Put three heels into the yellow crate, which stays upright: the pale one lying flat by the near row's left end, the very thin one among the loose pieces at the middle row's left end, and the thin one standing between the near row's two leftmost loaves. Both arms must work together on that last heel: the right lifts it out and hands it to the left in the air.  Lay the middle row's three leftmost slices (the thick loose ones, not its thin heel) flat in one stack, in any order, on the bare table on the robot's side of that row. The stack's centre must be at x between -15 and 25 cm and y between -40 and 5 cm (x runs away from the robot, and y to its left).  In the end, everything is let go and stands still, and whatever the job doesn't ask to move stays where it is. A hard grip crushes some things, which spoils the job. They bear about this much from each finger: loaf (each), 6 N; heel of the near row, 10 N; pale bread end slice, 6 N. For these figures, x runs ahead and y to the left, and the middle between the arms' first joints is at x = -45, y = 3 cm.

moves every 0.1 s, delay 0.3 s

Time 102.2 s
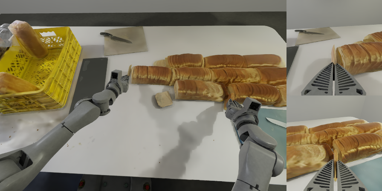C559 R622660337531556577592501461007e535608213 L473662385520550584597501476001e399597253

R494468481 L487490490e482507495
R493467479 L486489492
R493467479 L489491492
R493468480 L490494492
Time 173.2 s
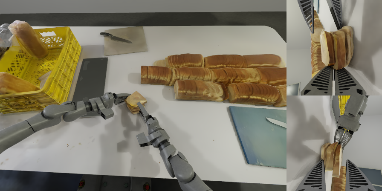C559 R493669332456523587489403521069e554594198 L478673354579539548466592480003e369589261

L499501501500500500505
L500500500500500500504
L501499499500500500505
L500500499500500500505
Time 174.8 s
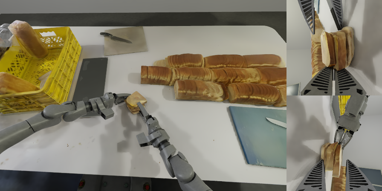C559 R493669332456523587489403521069e554594198 L479673354579539548467592480003e369589261

L502499499500500500505
L500500500500500500504
L498501501500500500504
L499500500500500500505
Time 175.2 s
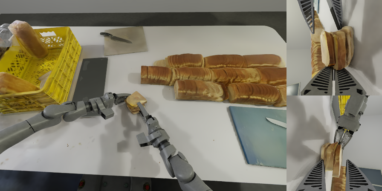C559 R493669332456523587489403521069e554594198 L479673354579539548467592480003e369589261

L501499499500500500505
L501500499500500500504
L499501501500500500504
L499501501500500500505
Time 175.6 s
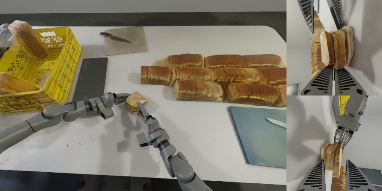C559 R493669332456523587489403521069e554594198 L479673354579539548467592481003e369589261

L501499500500500500505
L501499499500500500504
L500500500500500500505
L499501501500500500505
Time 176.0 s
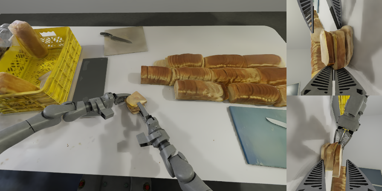C559 R493669332456523587489403521069e554594198 L479673354579539548467592480003e369589261

L499500501500500500504
L501499499500500500504
L501499499500500500505
L500500500500500500505
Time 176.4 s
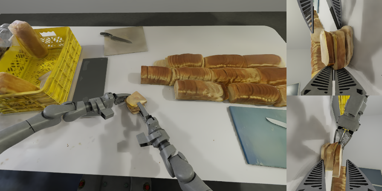C559 R493669332456523587489403521069e554594198 L478674354579539548467592480003e369589261

L499501501500500500504
hold
L501499500500500500505
L501499499500500500505
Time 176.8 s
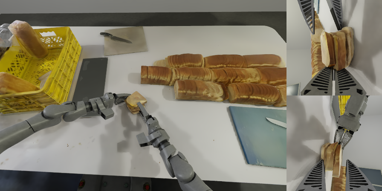C559 R493669332456523587489403521069e554594198 L479673354579539548466592480003e369589261

hold
hold
hold
R504499495 L494498501
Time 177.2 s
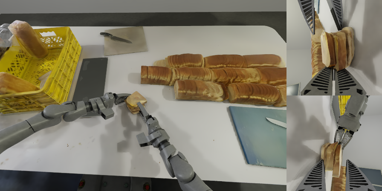C559 R493669332456523587489403521069e555593197 L479673354579539548467592480003e368589261

R507499489 L489496500500500500504
R511497482 L484492498500500500540
R514496478 L482490495500500500540
R519487474 L476481489500500500540
R520478472 L471474484500500500534
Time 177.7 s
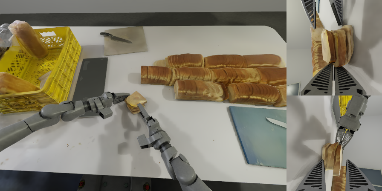C559 R494669328456524586489403521069e556591196 L476672355579539548467592480010e365589260

R521471472 L468471481500500500524
R521469471 L468472480499500501511
R517476478 L469473481
R513484486 L471474482
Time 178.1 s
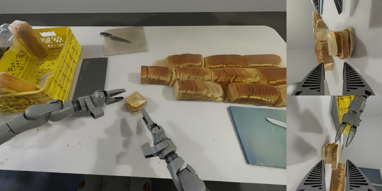C559 R500662318455523586490403521069e562582191 L467662351579538548467593481063e352587255

R507494492 L478483486
R502514482495501500500 L485489490
R501514487496501500500 L493496495
R500504496 L497499498
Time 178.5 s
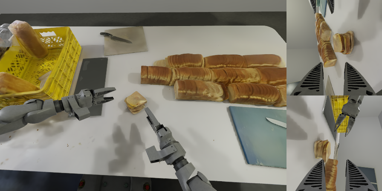C559 R505650313456520587489402517069e566570187 L456651345579539548467592480068e338582248

R501500501
R501499502
R501499502
R501499502
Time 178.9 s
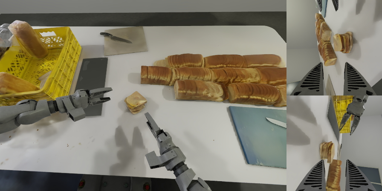C559 R505654309456524587489403521069e566570184 L453649343579539548466592480068e335580245

hold
hold
hold
hold
hold
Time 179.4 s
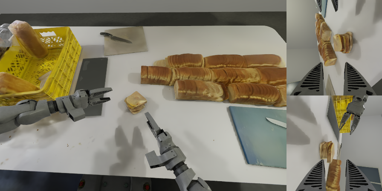C559 R505654309457524587489403521069e566570184 L453649343579539548466592480068e334580245

hold
hold
hold
hold
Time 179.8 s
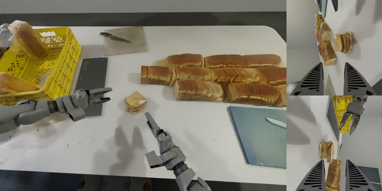C559 R505654309457524587489403521069e566570184 L453649343579539548466592480068e334580245

hold
hold
hold
hold
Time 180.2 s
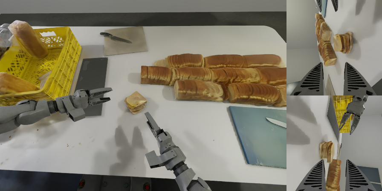C559 R505654309457524587489403521069e566570184 L453649343579539548466592480068e334580245

done
